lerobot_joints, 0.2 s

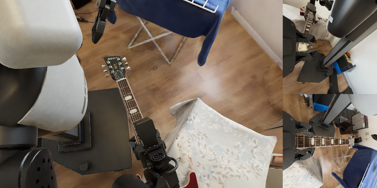R joints -9 -67 25 -143 -5 40 73, 253 -148 28, -14 48 -87, 97 25 -2, 51. L joints 103 87 74 -107 -7 -81 -39, 113 235 91, -44 -71 -54, -31 69 -65, 24. Camera 241 -220 749, 4 30 -95, 99 -13 0
{"right_j1.pos": -9.0, "right_j2.pos": -67.1, "right_j3.pos": 25.4, "right_j4.pos": -143.0, "right_j5.pos": -5.4, "right_j6.pos": 39.9, "right_j7.pos": 72.6, "right_grip.pos": 55, "left_j1.pos": 102.5, "left_j2.pos": 87.0, "left_j3.pos": 73.9, "left_j4.pos": -107.1, "left_j5.pos": -6.6, "left_j6.pos": -80.6, "left_j7.pos": -38.9, "left_grip.pos": 26}

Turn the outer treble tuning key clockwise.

{"right_j1.pos": -11.7, "right_j2.pos": -64.9, "right_j3.pos": 26.6, "right_j4.pos": -141.8, "right_j5.pos": -4.1, "right_j6.pos": 41.9, "right_j7.pos": 73.0, "right_grip.pos": 11, "left_j1.pos": 102.5, "left_j2.pos": 87.0, "left_j3.pos": 73.9, "left_j4.pos": -107.1, "left_j5.pos": -6.6, "left_j6.pos": -80.6, "left_j7.pos": -38.9, "left_grip.pos": 26}
